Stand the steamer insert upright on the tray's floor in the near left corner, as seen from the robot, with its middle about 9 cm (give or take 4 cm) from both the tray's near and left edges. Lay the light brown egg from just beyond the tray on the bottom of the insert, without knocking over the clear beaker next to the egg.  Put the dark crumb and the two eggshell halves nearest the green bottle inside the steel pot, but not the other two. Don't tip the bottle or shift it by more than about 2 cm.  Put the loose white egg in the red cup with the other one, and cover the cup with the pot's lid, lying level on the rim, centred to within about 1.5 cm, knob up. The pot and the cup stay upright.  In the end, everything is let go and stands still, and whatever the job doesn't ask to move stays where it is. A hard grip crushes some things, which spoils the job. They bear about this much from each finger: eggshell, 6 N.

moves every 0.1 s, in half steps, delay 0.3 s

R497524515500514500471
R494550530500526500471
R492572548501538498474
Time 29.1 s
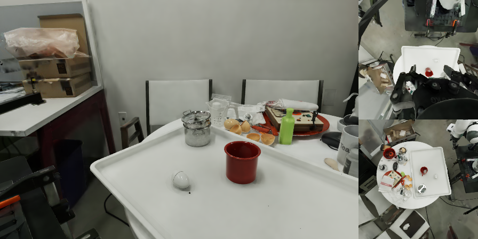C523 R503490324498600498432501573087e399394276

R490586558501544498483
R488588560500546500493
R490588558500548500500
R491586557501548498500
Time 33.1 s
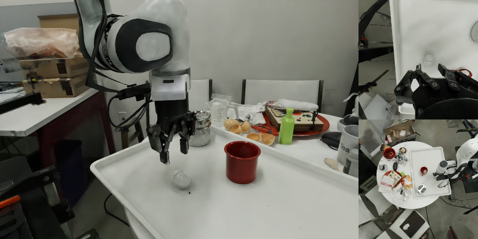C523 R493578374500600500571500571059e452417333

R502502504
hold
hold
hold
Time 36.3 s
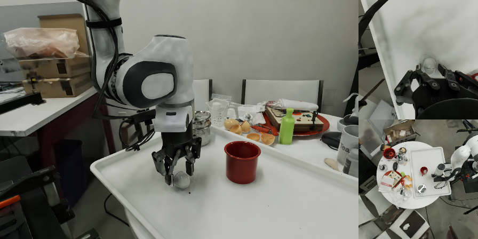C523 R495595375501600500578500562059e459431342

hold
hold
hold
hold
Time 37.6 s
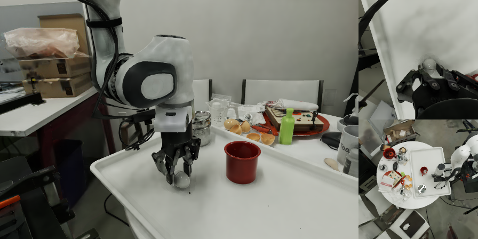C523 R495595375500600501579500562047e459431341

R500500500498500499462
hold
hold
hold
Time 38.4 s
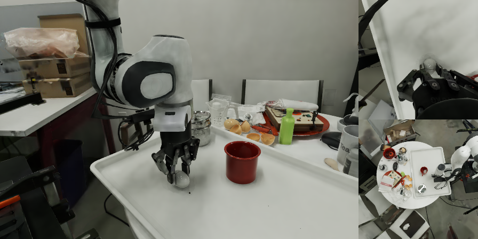C523 R494595375500600500578500563039e458431342

R504426498499458502490
R502428494498448503490
R502436489498444503490
R505444486498442503490
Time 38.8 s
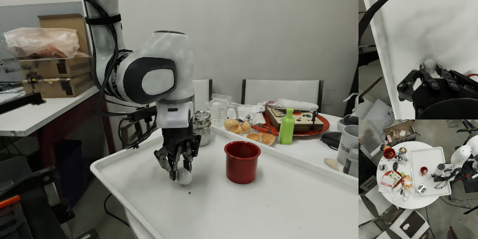C523 R496593376501600501575498566039e458430342

R506450485498442503490
R503452488499442504490
R504454491499440504490
R507454493499440504490
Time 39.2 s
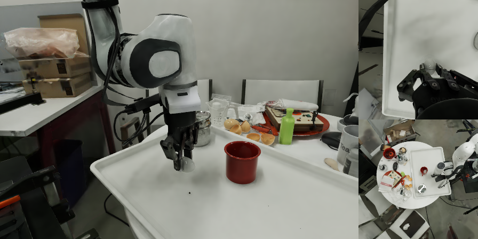C523 R498585377502600500554499584039e457424337

R510454492498440503490
R513454495499440502490
R517456497499440502490
R520458499499440502490
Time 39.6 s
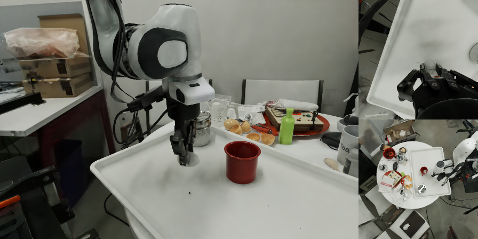C523 R500582377501600501533499594039e458421334

R523460499499440502490
R527462499499442502490
R527464499499442502490
R530466499497440501490
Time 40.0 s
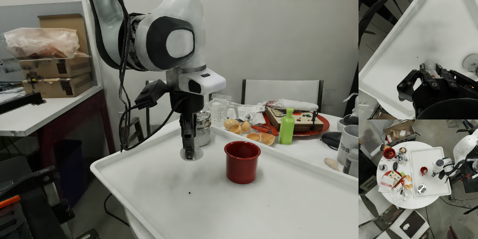C523 R503577377501600501502499600039e459419329

R530466499497440501490
R530466499497440501490
R532468500497440501490
R533468501498440499490
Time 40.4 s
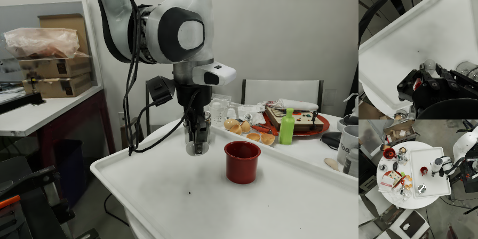C523 R506574377500600501479499598039e460418326

R534468499498440499490
R534472499498440499490
R534472499497440501490
R536476500497440501490
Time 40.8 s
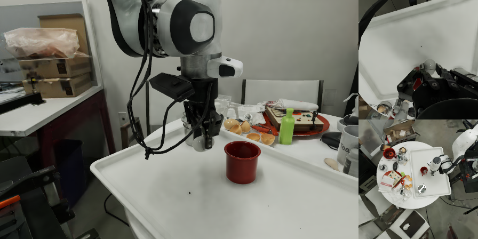C523 R511571378500600501450499586039e462418323

R538478501498440499490
R539482503498442499490
R539486503498442499490
R541488504500440500490
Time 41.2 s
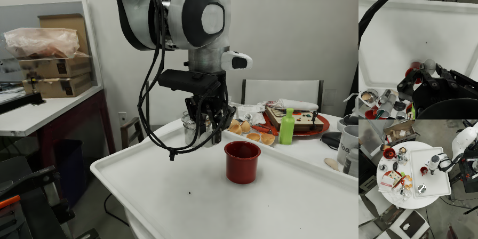C523 R515568379499600501428499569039e464418320

R541490504500440500490
R543492505500440500490
R543492505498442499490
R544492506498442499490
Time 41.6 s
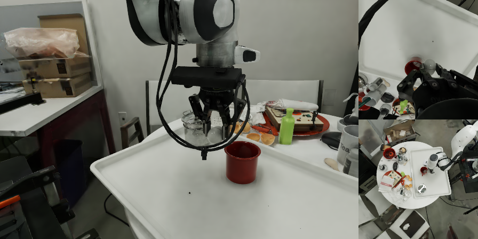C523 R519566379500600501412499547039e466419317

R544494506498440499490
R544494506498440499490
R546496507498440499490
R546498507500442500490
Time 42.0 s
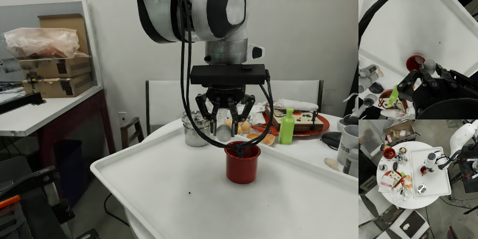C523 R524566380499600500402499521039e469421315

R546500507500442500490
R538500504500458500490
R534504504499468497490
R529506503499476497490
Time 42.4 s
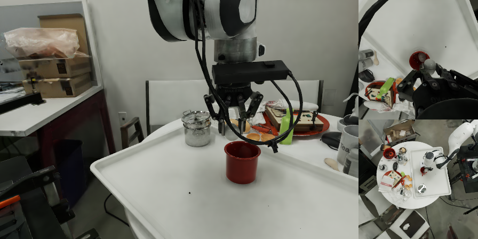C523 R529566381499600500400499494039e472423314

R527508504499478497490
R527508504498478499490
R528508502500478500490
R528506502500480500490
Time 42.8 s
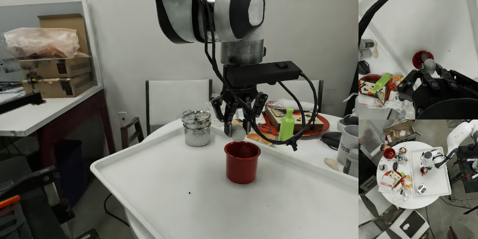C523 R532567381499600500402499479039e474426313

R526502501501486498490
R522498500499490497490
R517496500499492497490
R514494500499494497490
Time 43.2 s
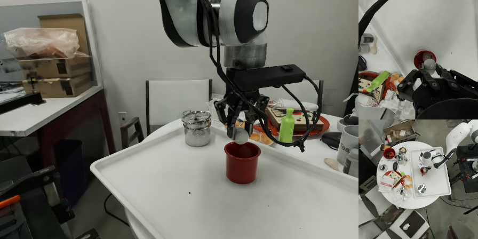C523 R534569382499600500404499472039e476428313

R513492499499494497490
R513492499499494497490
R511492498
R508496498
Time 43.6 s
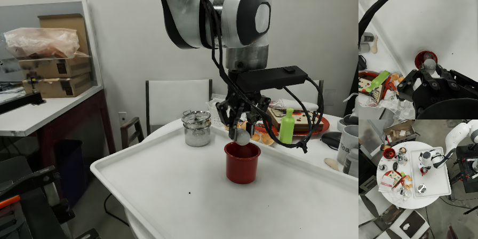C523 R535570382499600500405499470039e476429313

hold
hold
hold
hold
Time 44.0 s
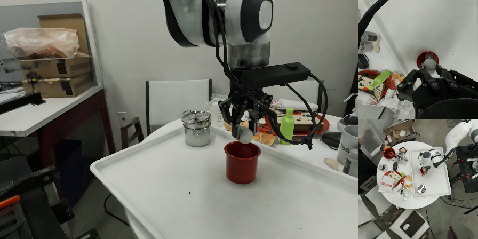C523 R536568381500600500405500468039e477429312

hold
hold
hold
R500520500
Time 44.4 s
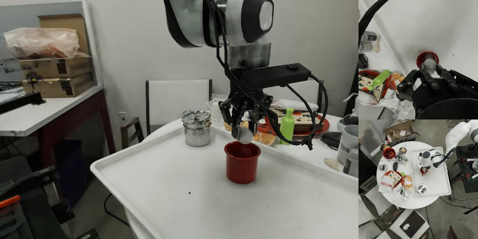C523 R536569382500600500405500468039e477430312

R498536499
R500538500
R503544499
R508542503
R509538504
R510534507
R510530507
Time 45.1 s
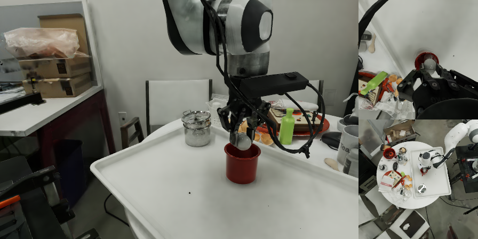C523 R535574381498600499406498467039e479433312

R510526507
R508524506
R508524506
R509520504
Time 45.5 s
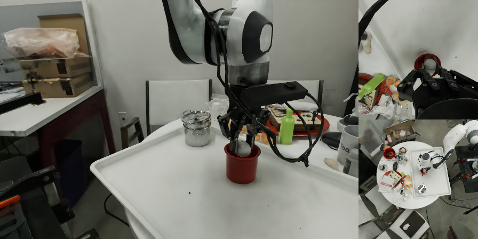C523 R535578381498600499406498467039e480436313

R509516504
R509510504501504496490
R508506506501504496490
R507504504501504496490
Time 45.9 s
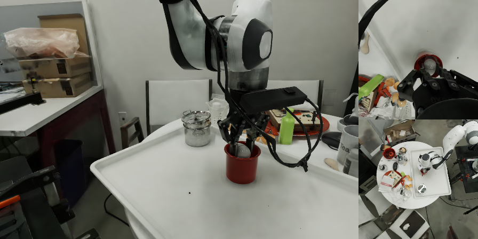C523 R535581381498600499406497466039e481438314

R507504504
R505504503
hold
hold
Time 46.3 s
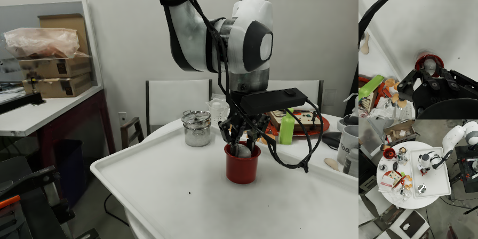C523 R536581381498600499406498467039e481438314

hold
hold
hold
hold
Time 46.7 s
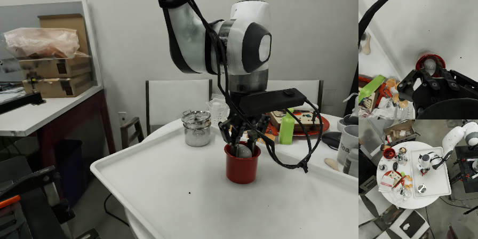C523 R536582382500600499405499468039e481438315

hold
R498498499500500500514
R498498499500500500506
R498498499500500500506
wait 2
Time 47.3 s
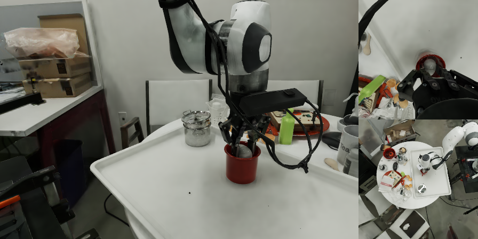C523 R536582382500600499405500468042e481438315

hold
hold
hold
hold
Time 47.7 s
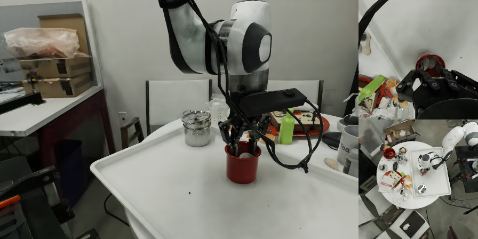C523 R536582382500600499405500468045e480438315

hold
R497470501
R496442502
R485426522501498498500
R471418536
R453426548497498501500
R443436556497498501500
R438446562496496499488
R437454564496496499488
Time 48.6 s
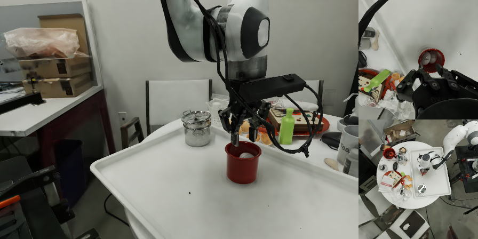C523 R537574386503600502406503467045e478434316

R440458563494496501490
R445462564496498499500
R446464565
R449464567496498499500
